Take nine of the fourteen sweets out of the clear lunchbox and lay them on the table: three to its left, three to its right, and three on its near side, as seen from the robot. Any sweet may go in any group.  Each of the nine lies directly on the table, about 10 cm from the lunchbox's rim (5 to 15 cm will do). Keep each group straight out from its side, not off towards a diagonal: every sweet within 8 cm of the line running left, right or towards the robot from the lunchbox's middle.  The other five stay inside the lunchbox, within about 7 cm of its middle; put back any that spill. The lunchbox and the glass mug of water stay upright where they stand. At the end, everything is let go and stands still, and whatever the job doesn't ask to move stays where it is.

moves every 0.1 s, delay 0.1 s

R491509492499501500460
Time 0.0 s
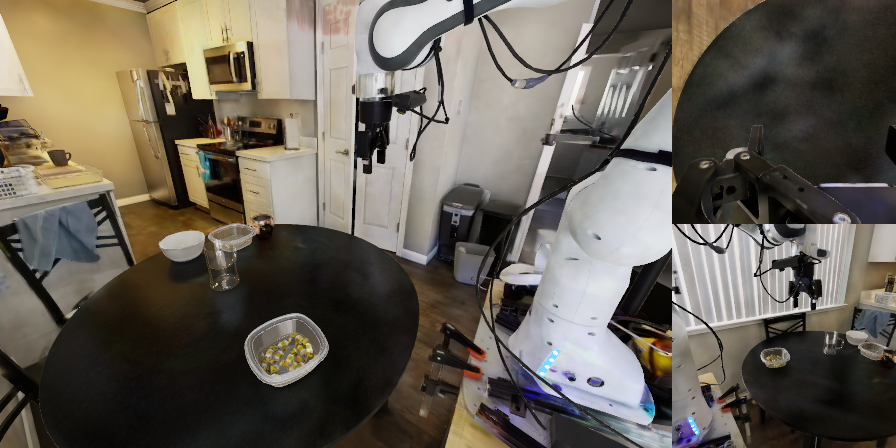C524 R525541425505600508450509414087e615458347

R483519484499501501460
R468534471498502501460
R456546462498502502460
R450554456498503502460
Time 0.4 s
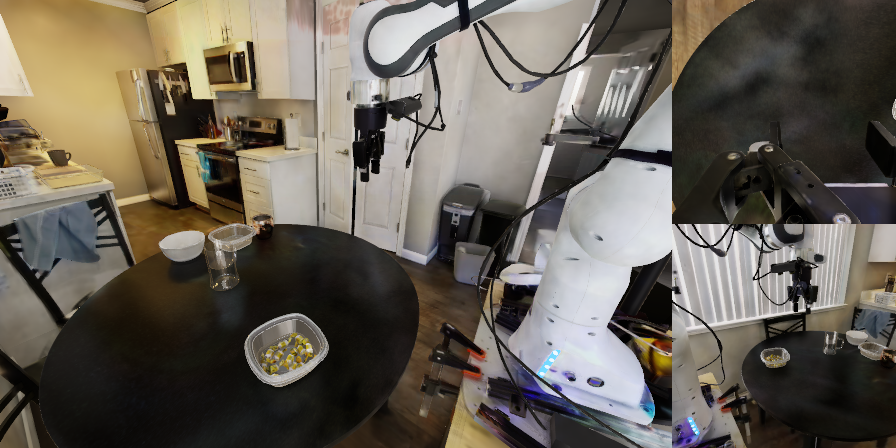C524 R518548419505600507450508414054e612458349

R448556455498503502468
R449556456498504503478
R449555457498504503488
R449554458497504503500
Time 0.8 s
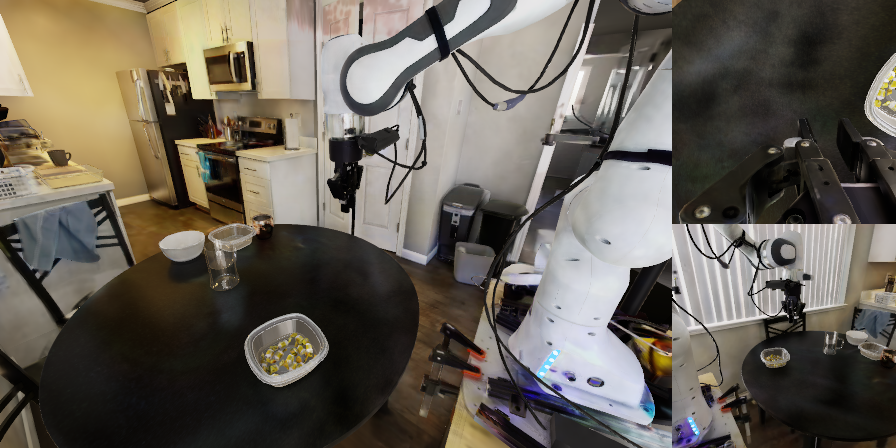C524 R502567403504600505448507415022e601459354

R449554457497504503500
R448554457497504502500
R446553457497504502500
R444552458497504502500
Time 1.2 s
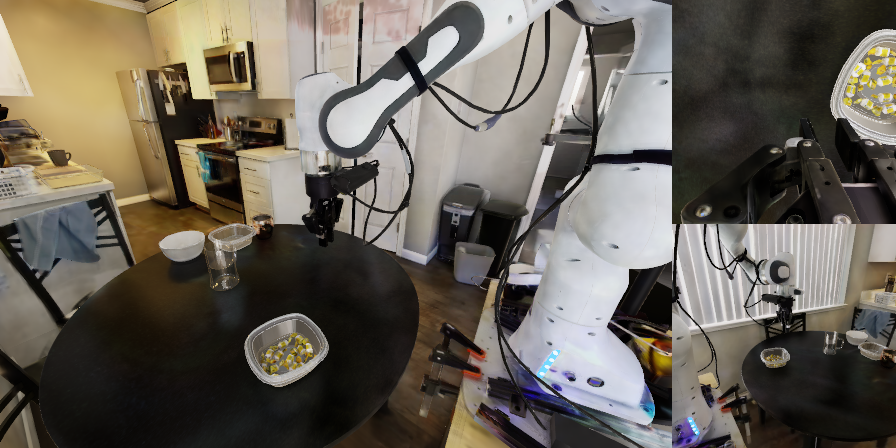C524 R488583389502600503446503416022e588462358

R443553460498503502500
R442553461498503502500
R442554461499503502500
R449546468
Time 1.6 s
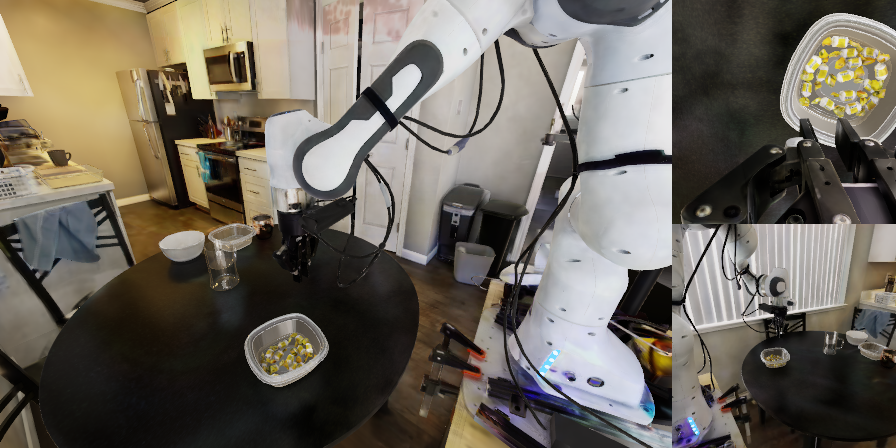C524 R475597377501600500444501417022e575468362

R456539475
R470523487
R480511496
R488502502
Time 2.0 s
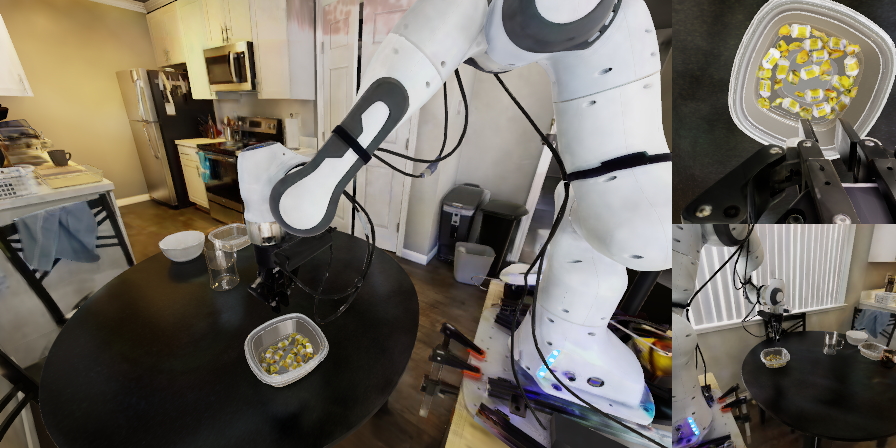C524 R466607370501600499443500418022e564474364

R492498504
R494497504
R496498504
R496501501
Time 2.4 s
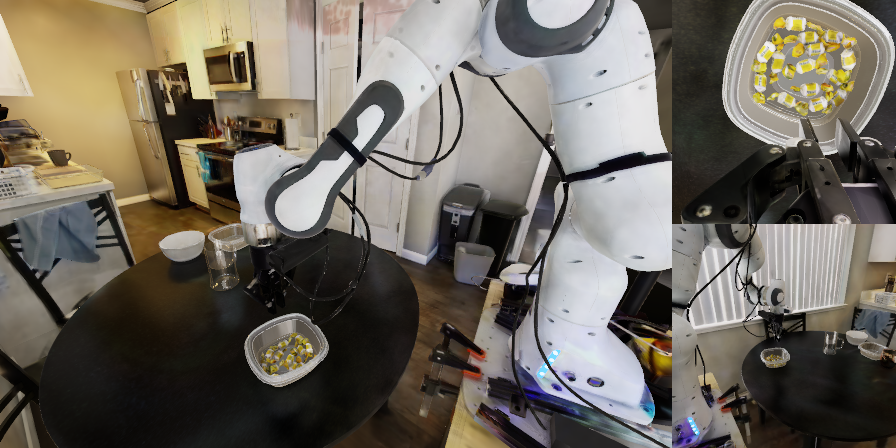C524 R465606371501600499443500418022e563475364

R495503499
R496504498
R496504498
R497503498
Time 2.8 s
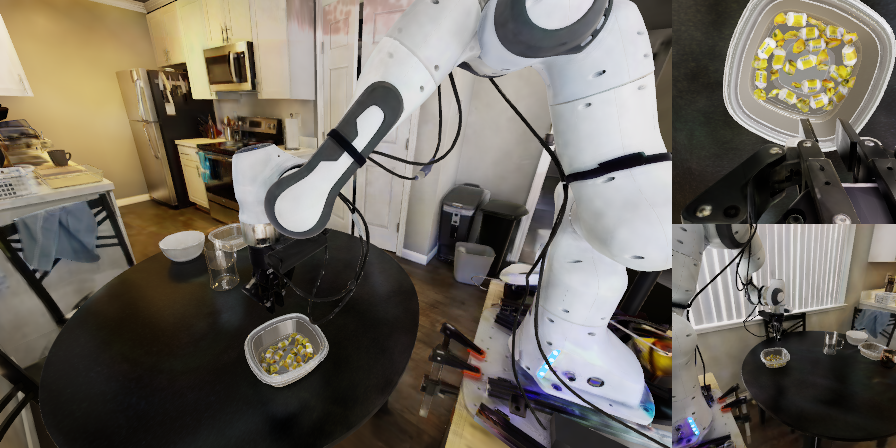C524 R464607371501600500442500418022e563475364

R498502498
R498501498
R498501498
R498501499
hold
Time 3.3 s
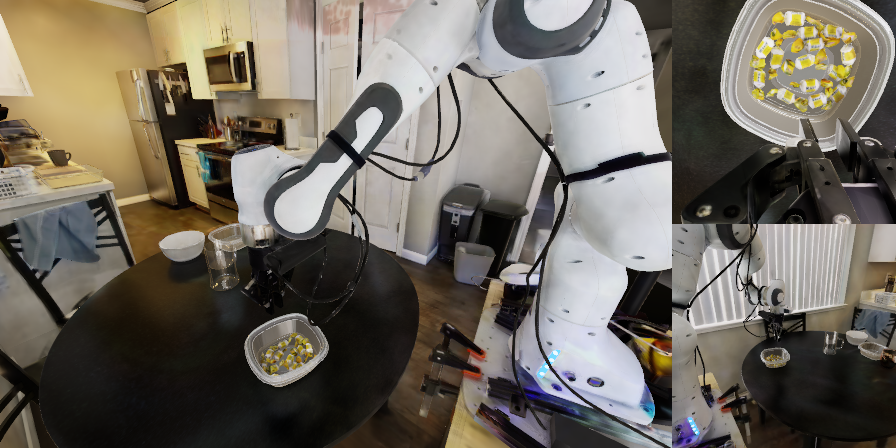C524 R464607370500600500442500418022e562476365

hold
hold
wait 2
R503507500500514498500
R506515499501528497500
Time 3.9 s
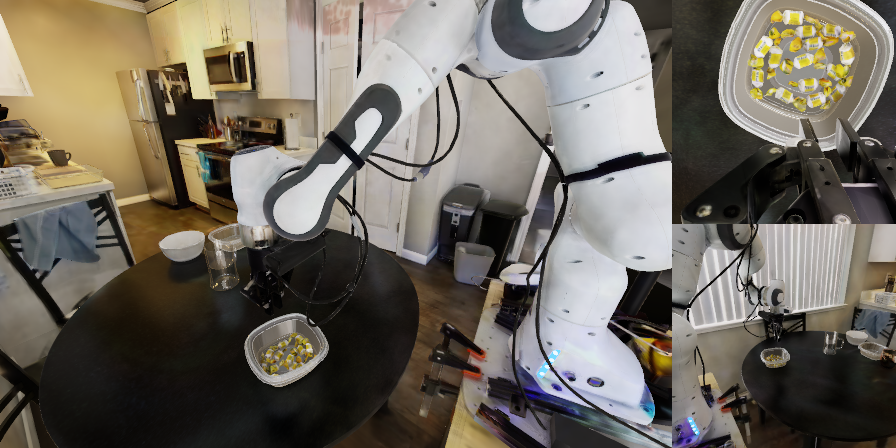C524 R464608371501600500437501423022e561477364

R509522498501539495500
R510526497501543495500
R509529496501546494500
R509530495501547495500
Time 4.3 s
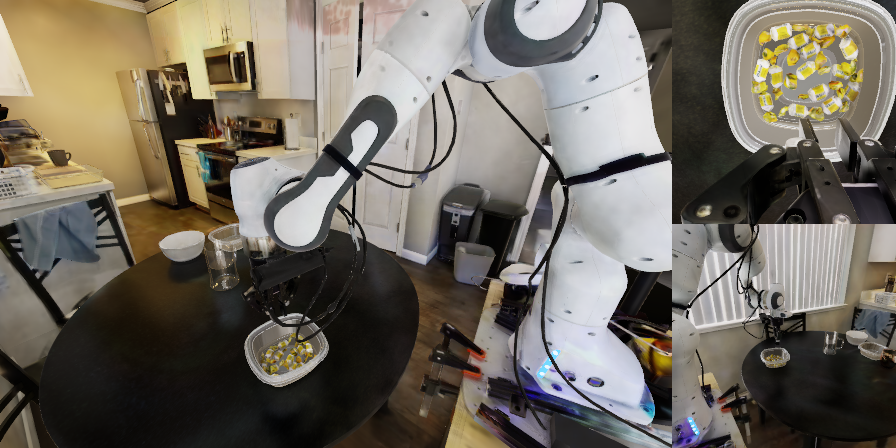C524 R467614371505600502413506451022e558479363

R508533495500548495500
R508534494500548495500
R507537495500548495500
R507538495500548495500
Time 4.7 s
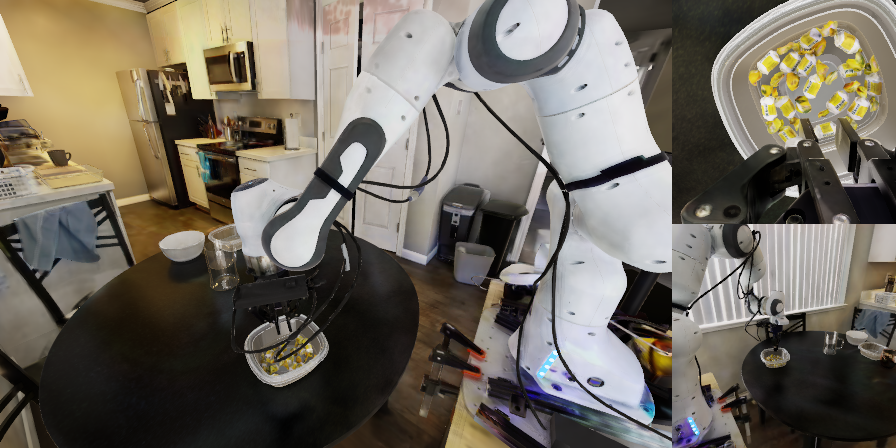C524 R470625370511599500401511498022e553483361

R504527496500534497500
R501516497499520498500
R499505497498510499500
R498498497498505500500
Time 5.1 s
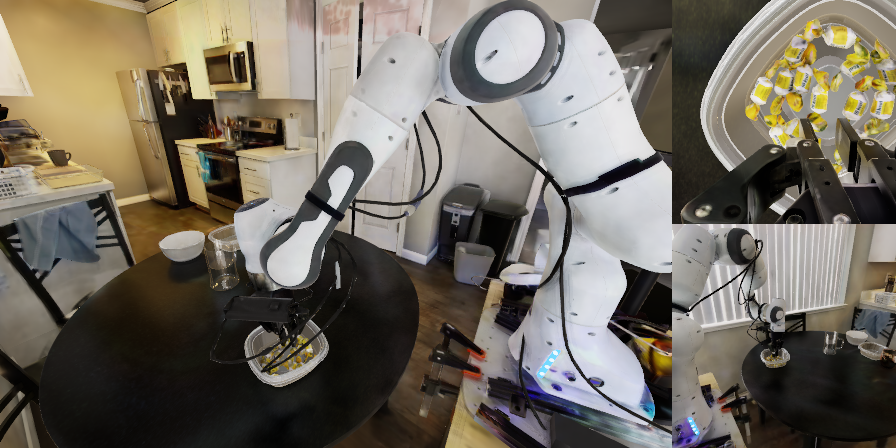C524 R471632369514599498404514524022e549487361

R499497497498503500500
R501497496498502500500
R502501497
R502504498
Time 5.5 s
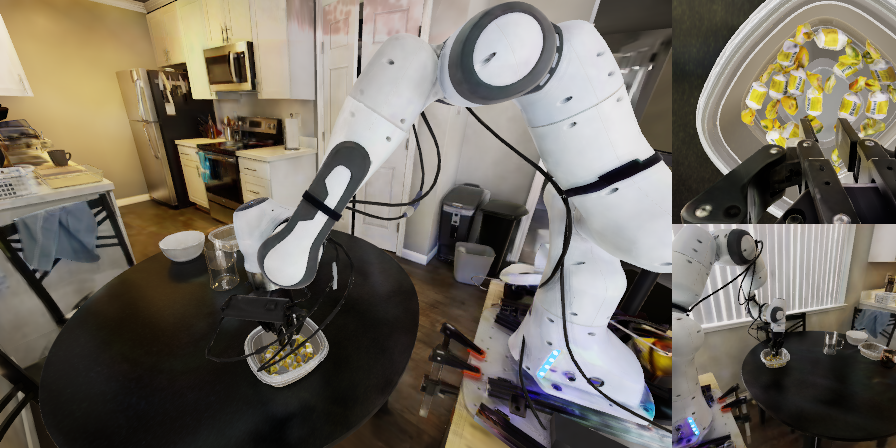C524 R470632369513599497405514527022e549487360

R503504499
R503504499
R502503499
R502502500
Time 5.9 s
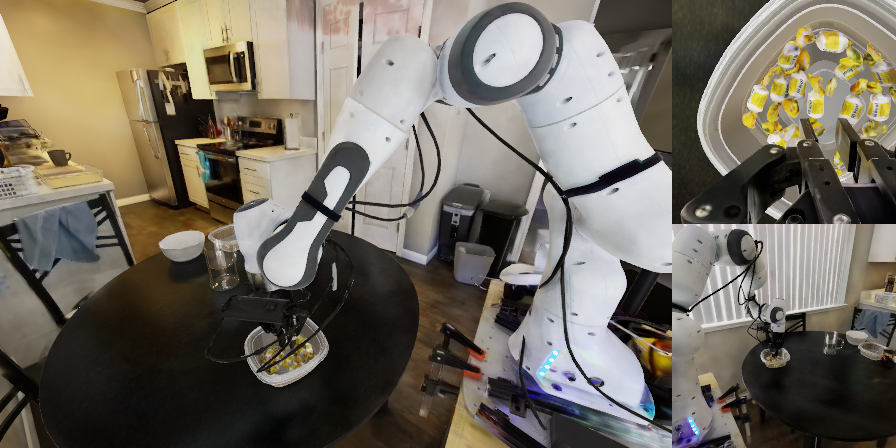C524 R471633369514599497405514527022e549488360

R501502500
R501502500
hold
hold
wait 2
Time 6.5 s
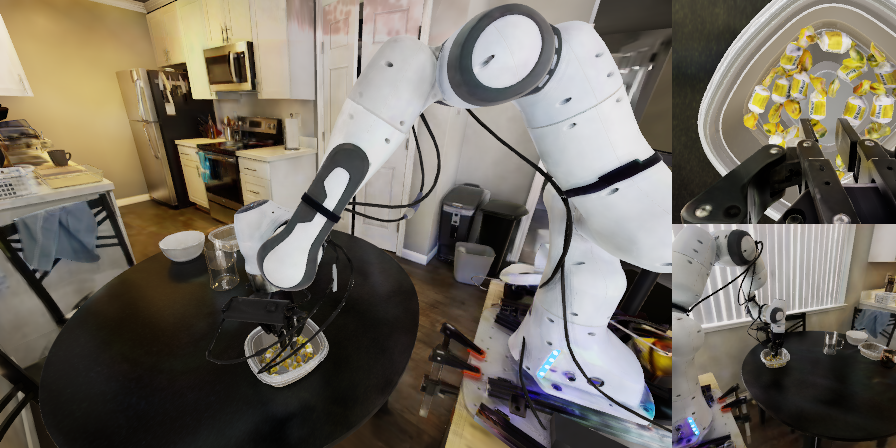C524 R471633369514599496405514527022e549488360

hold
R501503500
R501506500
R502507500
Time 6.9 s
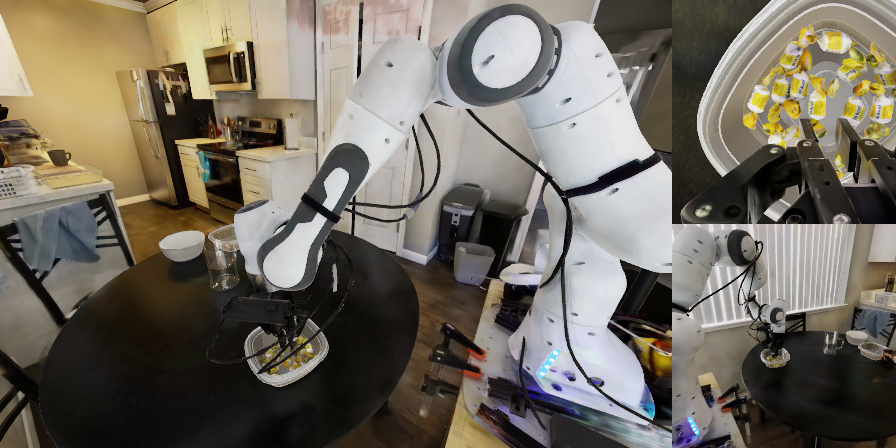C524 R471634369514599496405514526022e548488360

R502509500
R503509500500501500500
R502509499
R503509499
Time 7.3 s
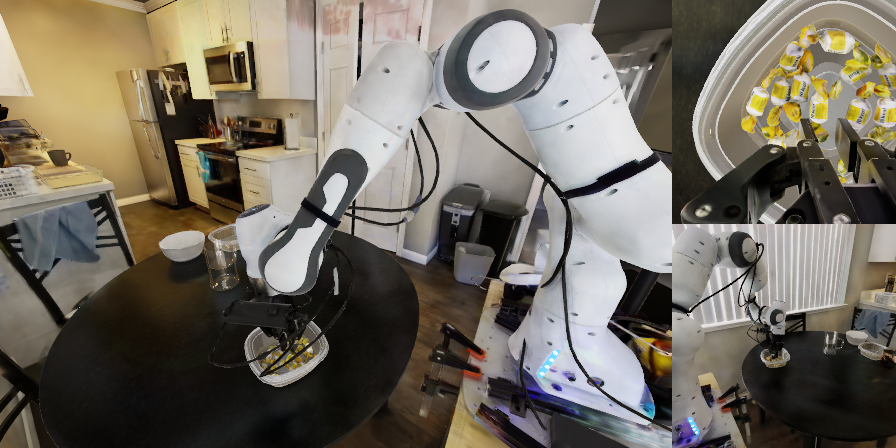C524 R471636369514599496405514527022e547489360

R503509499
R502508500
R502506500
R501503500
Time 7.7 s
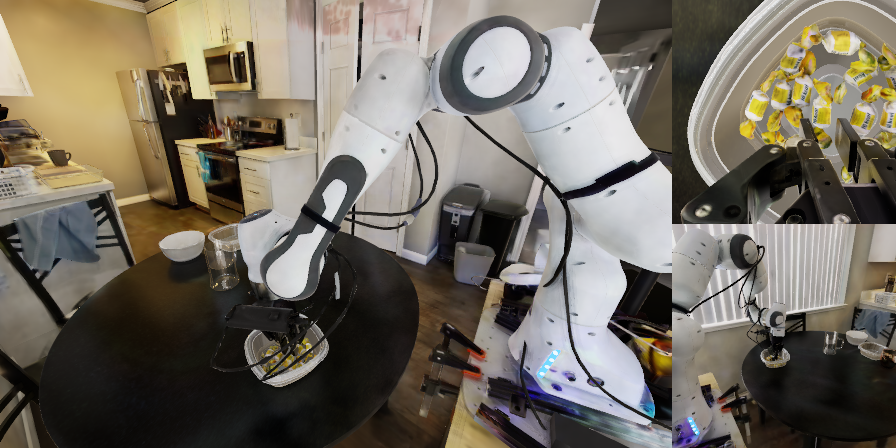C524 R472639369514599496405514527022e547490360

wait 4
R500502499
R500505499
R500507499
R500509500
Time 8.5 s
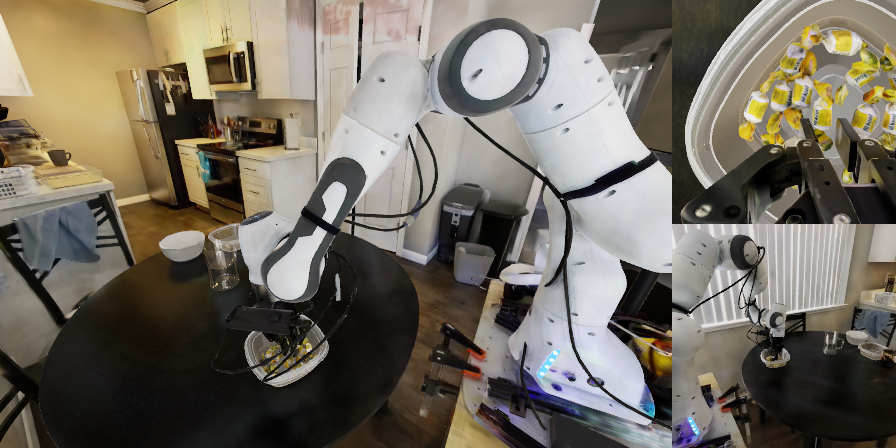C524 R472640368513599496405514527022e546491361

R501509500
R501509500
R500507500
R499505500
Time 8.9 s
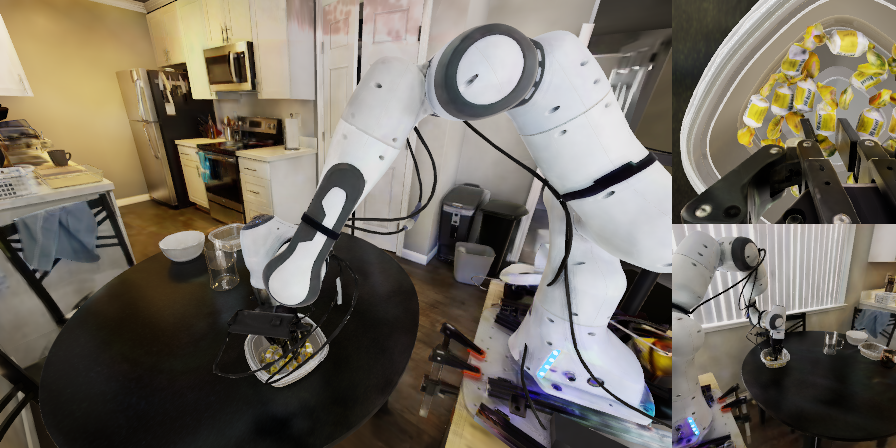C524 R472642368514599496405514527022e545492361

R499503500
R499502500
R498501500500501500478
R498501500500501500478
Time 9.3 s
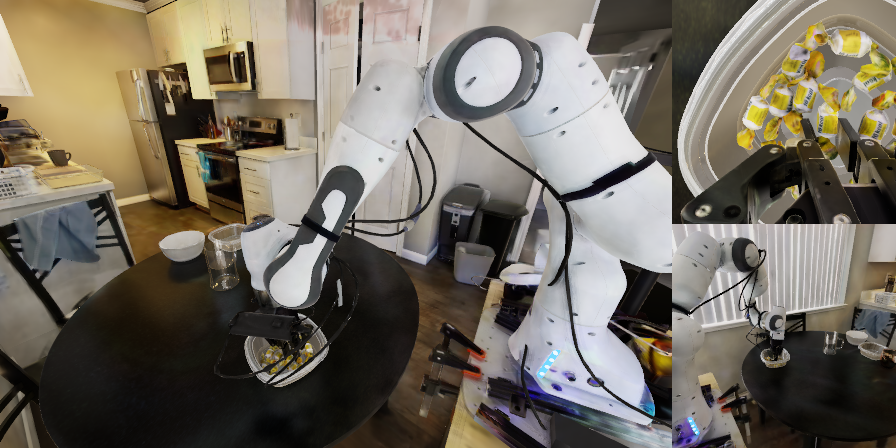C524 R473643368513599496405514527016e545493361

R498501500500501500481
R498501500500501500487
R499501500500500500487
R499501500500500500487
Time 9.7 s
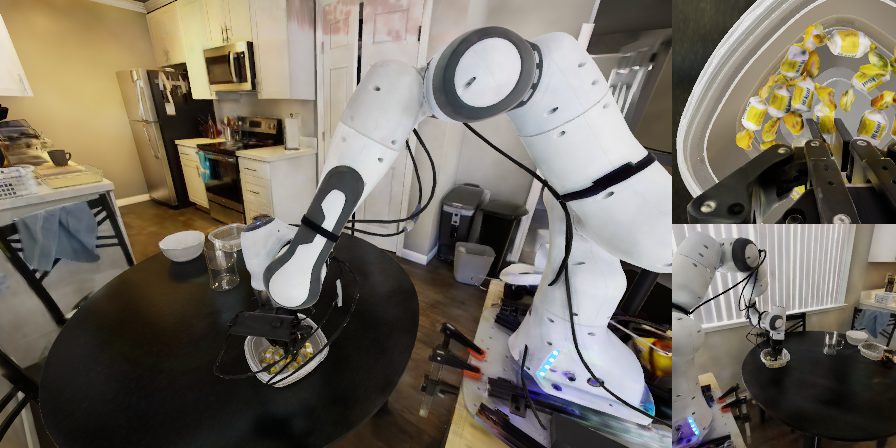C524 R472642368513599496405514527013e546491360

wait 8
R505485499
R509470499
R501447492
R494425486500501501490
R476426471501501502490
R461435458501502503490
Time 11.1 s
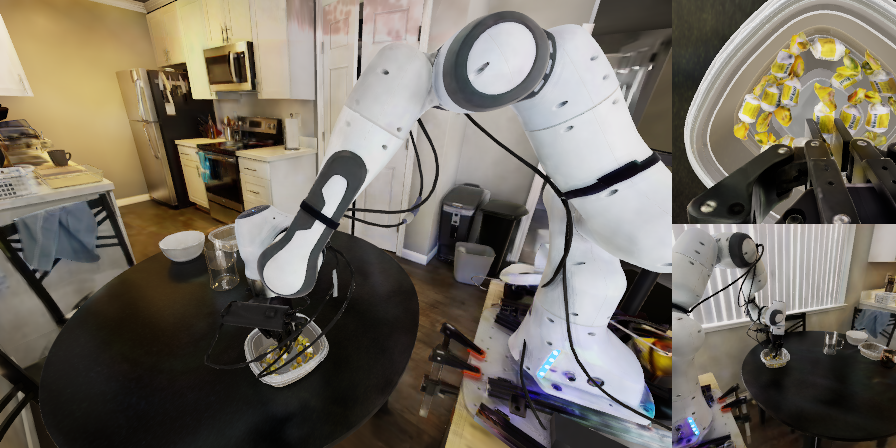C524 R465627365509600497404510528013e548488357

R448458449502502503490
R440478445502502503490
R436500448502502503490
R432516452502502503490
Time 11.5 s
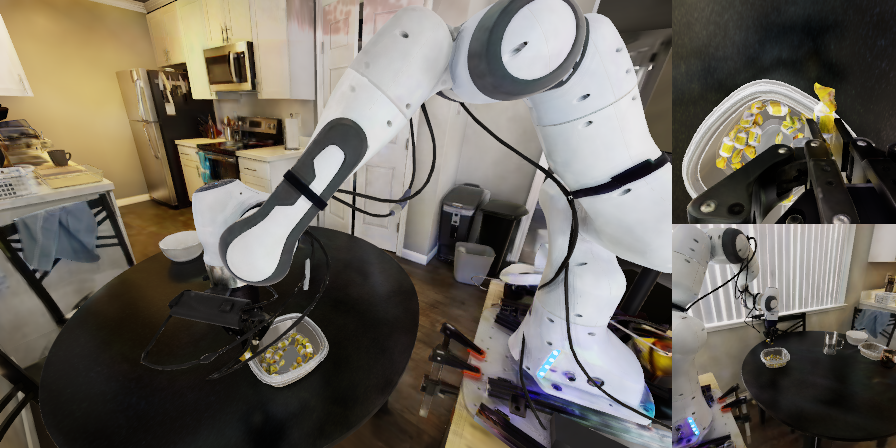C524 R450618349503600497404504529013e547490352

R440541464503502503490
R449559475503502502490
R466561489503501501490
R476554500503501501490
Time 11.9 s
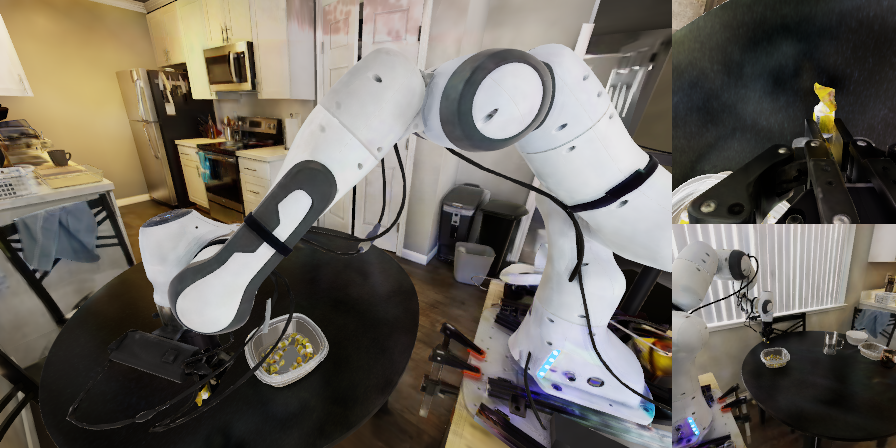C524 R436632337501600497405502530013e538504347

R483532506503501501490
R487511508503501501490
R489496506503500501490
R492489505
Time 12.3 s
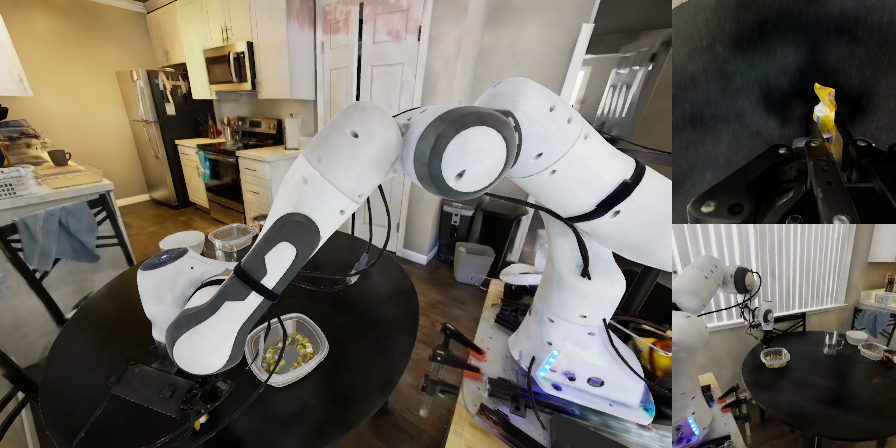C524 R433643337501600498405501531013e534514346

R496491505
R499493505
R501498504
R502502503
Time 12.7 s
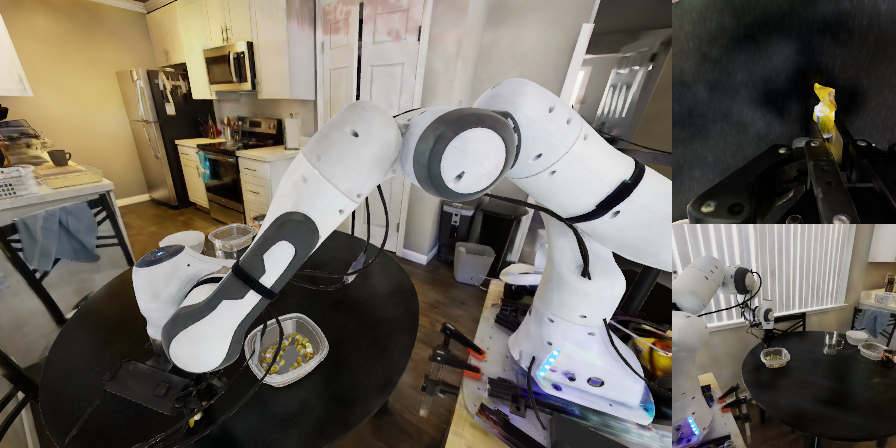C524 R431641338500600500405500531013e534515346

R503504502
R502506501
R502505501
R501503501
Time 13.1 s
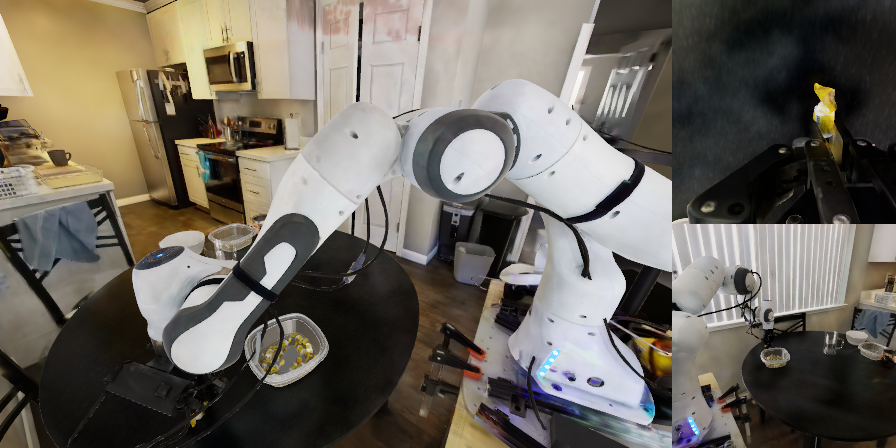C524 R432643338500600500405500531013e533515346

hold
hold
hold
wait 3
R500500500500500500514
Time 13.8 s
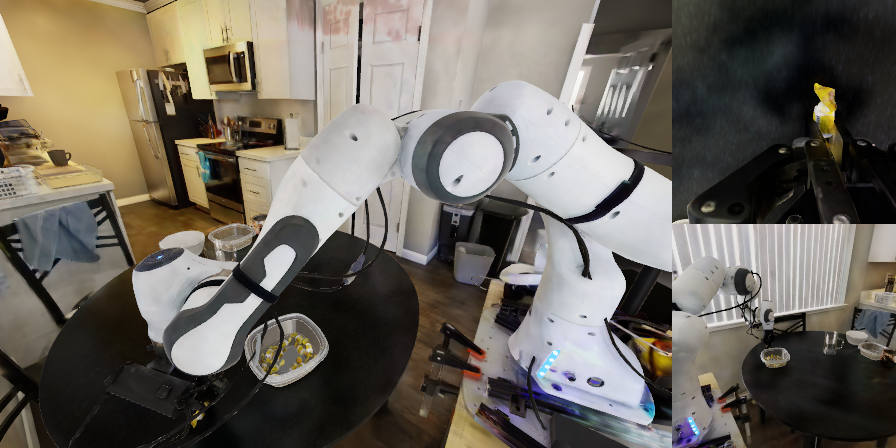C524 R432643338500600500405500531013e533515346

R500500500500500500509
R500499500500500500509
R500498500
R505484501
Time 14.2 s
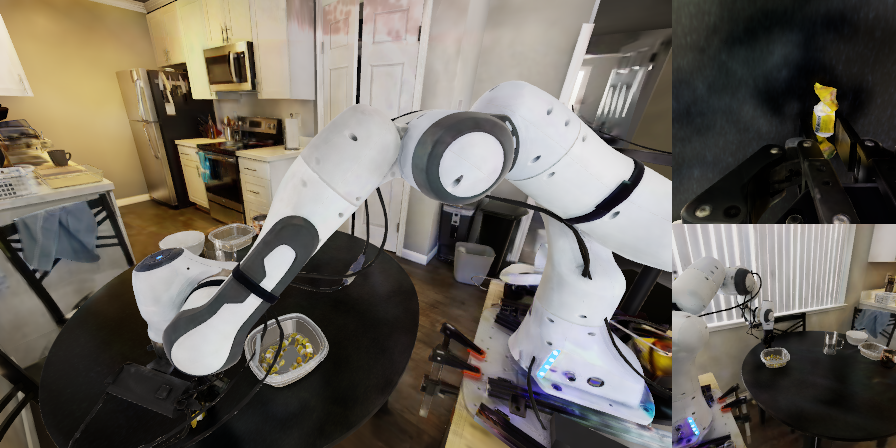C524 R432643338500600500405500531022e534514346

R510471501
R520450509500502502500
R531432517501503503500
R549436532503505507500
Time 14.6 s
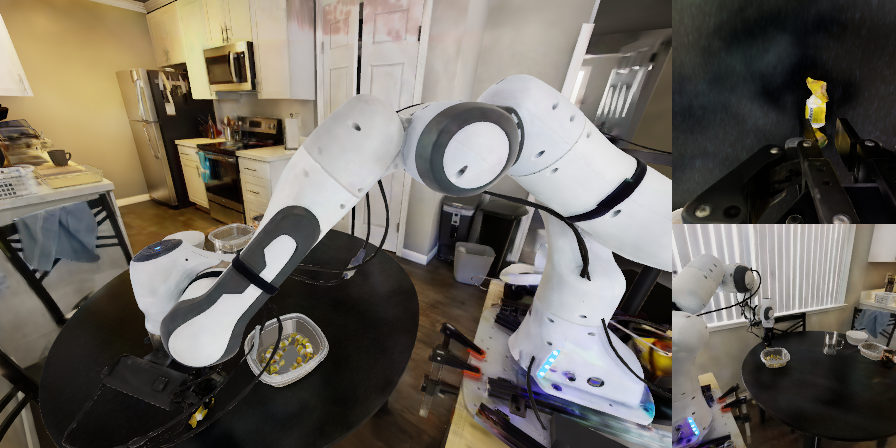C524 R432635340499600501405499532022e537508347

R563447544504508510500
R576468552504509513500
R584483554505510514500
R586498552504509513500
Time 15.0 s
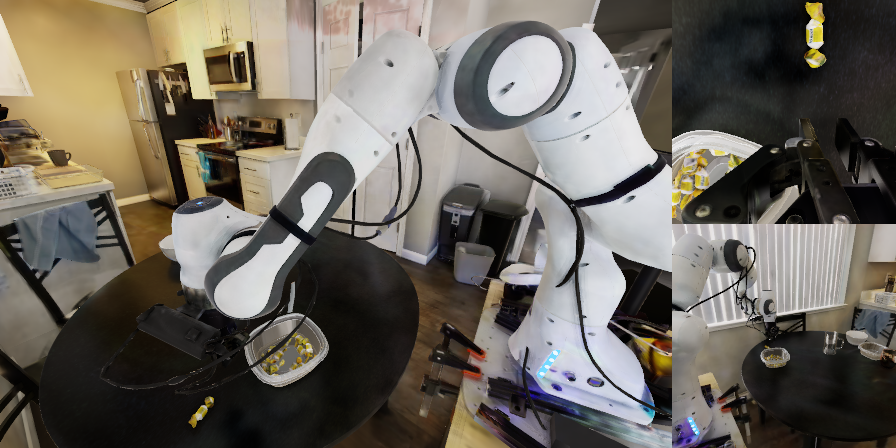C524 R444623356488599507409486540022e546491348

R584506549503508511500
R566513533501504508500
R548517519500502506500
R528514505499500504500
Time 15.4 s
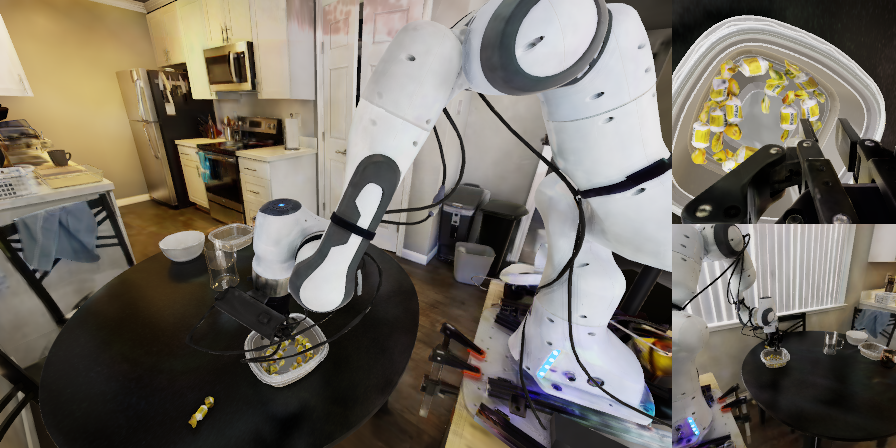C524 R463629369482598512413479545022e552483350

R515511500499499503500
R507505498499499503500
R503502498499499503500
R503500498499499503500
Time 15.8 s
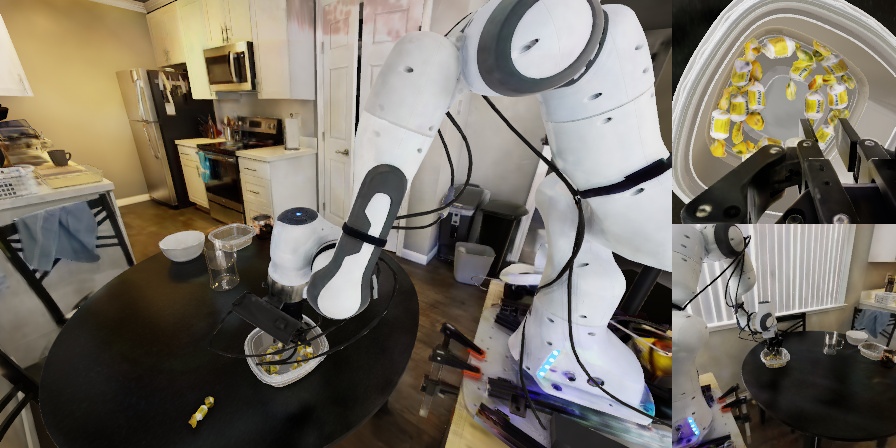C524 R466632370482598512413479545022e552484351

R502498498499499503500
R502498498499499503500
R502498498499499503500
R503502498
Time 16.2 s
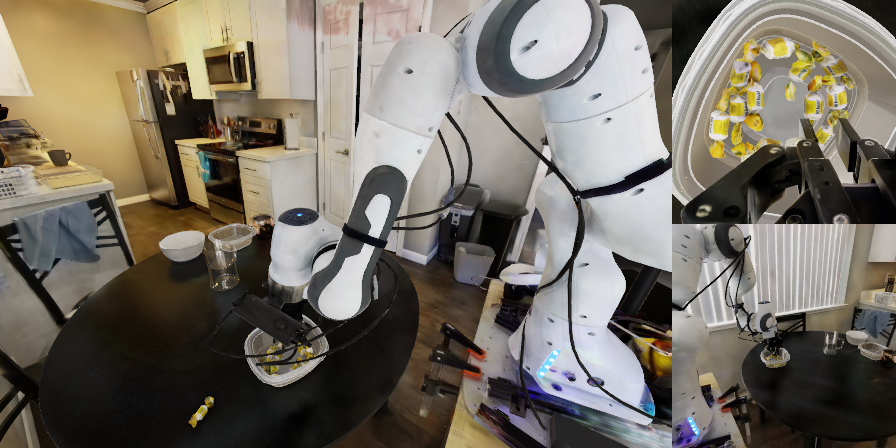C524 R466632370481597512414477545022e552484351

R504505499
R503504499
R501503500
hold
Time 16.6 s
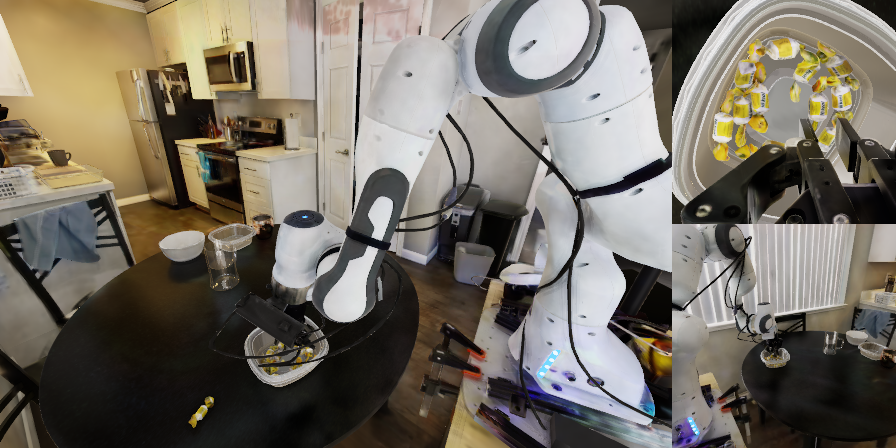C524 R467633369480597511414477545022e551484351

hold
hold
R499503501
R498506501
R498508502
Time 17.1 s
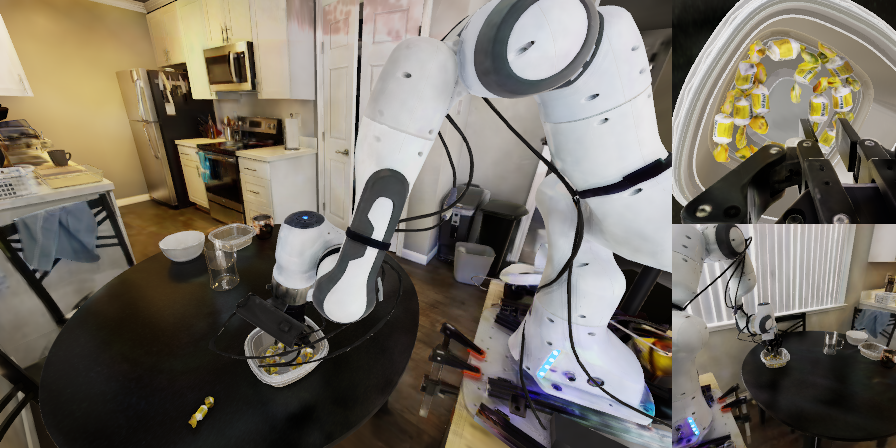C524 R467633369480597511414477545022e551485351

R497510502
R495510502
R493510502
R492510502
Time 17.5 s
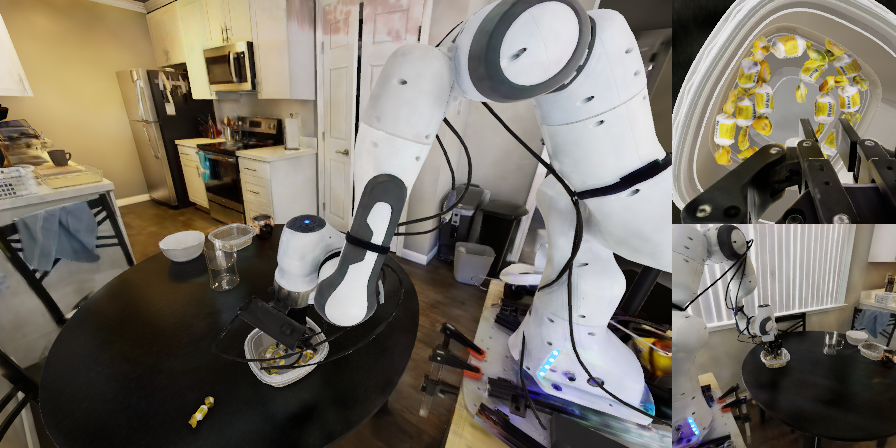C524 R468636370480597511414477545022e550486352

R491510502
R491510502
R492508502
R493505502
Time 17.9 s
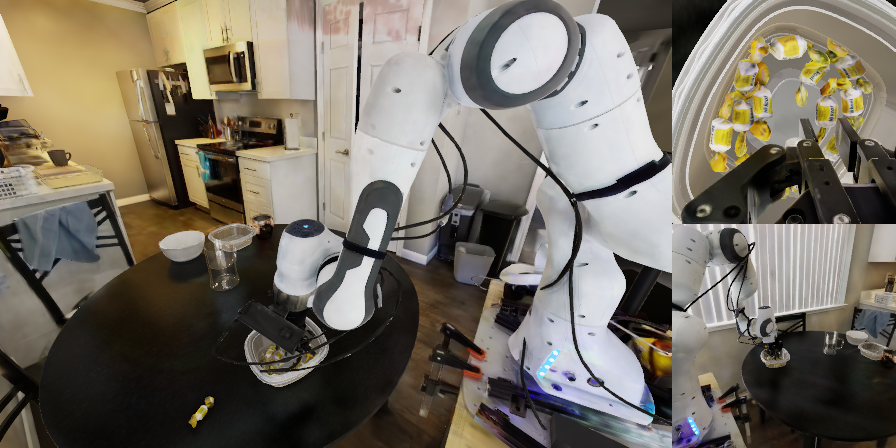C524 R467638370480597511414477545022e548488352

R494503501
R494501501
R494501500
R494501500
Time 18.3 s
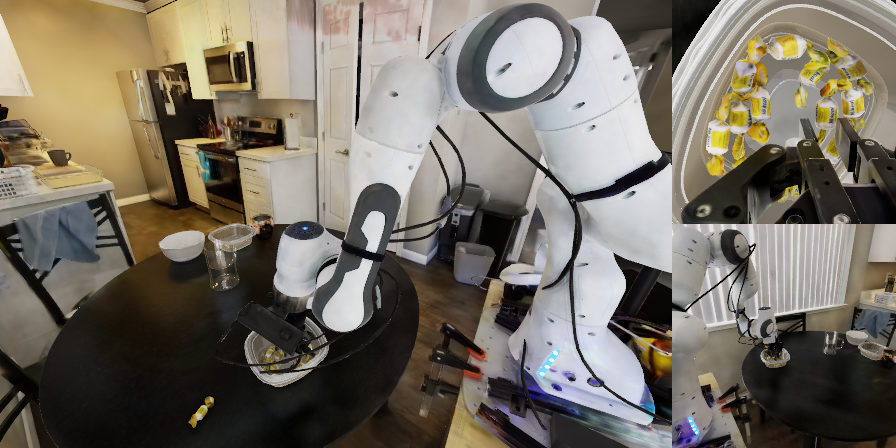C524 R466639370479597511414477545022e547489352

R495504501
R496506501
R498508501
R499509500
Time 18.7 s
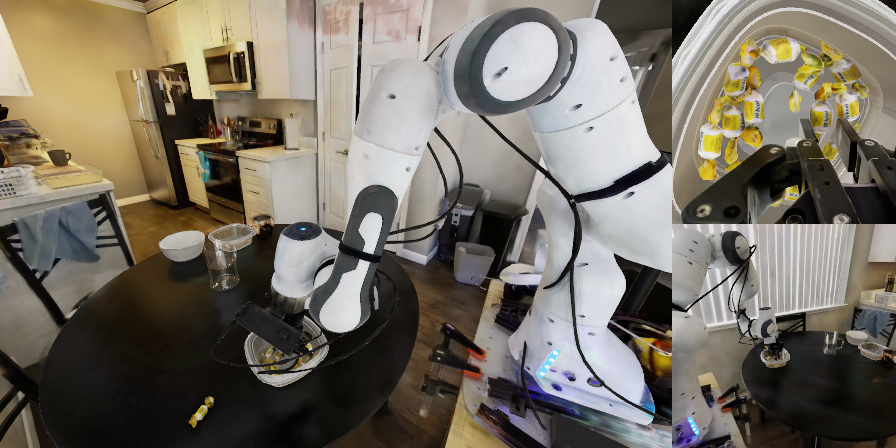C524 R465640371479597511413477544022e547490352

R499508500
R499507499
R499505500
R499504500
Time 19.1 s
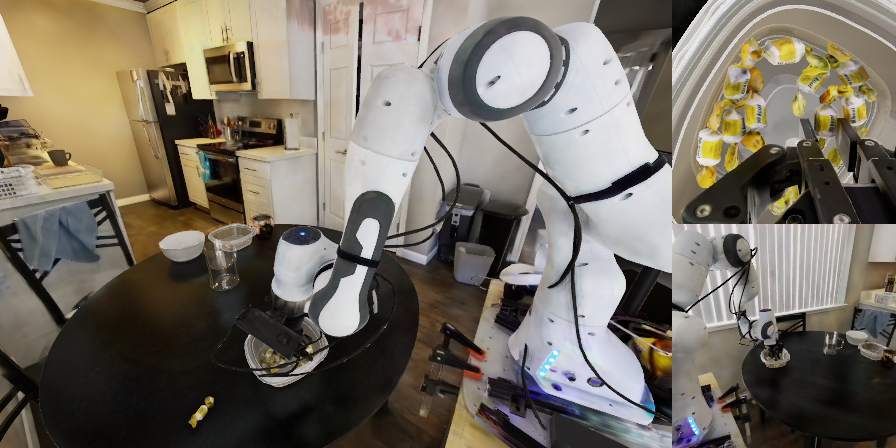C524 R465642370480597511413477544022e546491353

hold
hold
R500502500500501501478
R500502500500501501478
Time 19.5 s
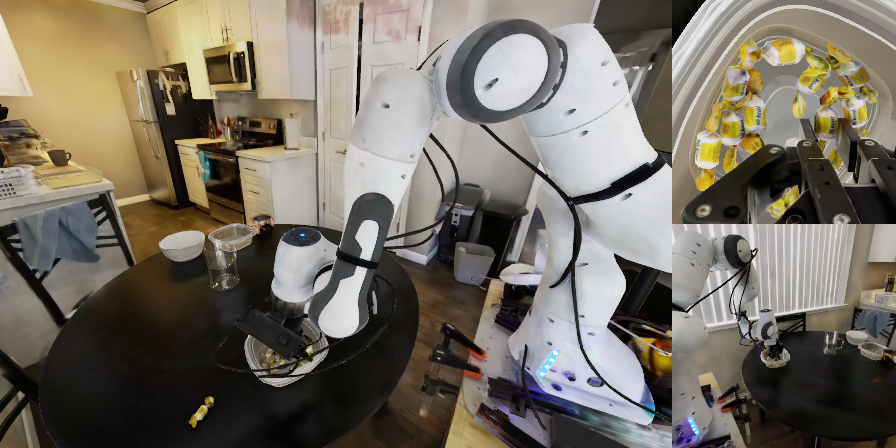C524 R465642371479597511414477545019e545491353

R501502500500501500481
R501502499500500500487
R502502499500500500487
R501502499500500500487
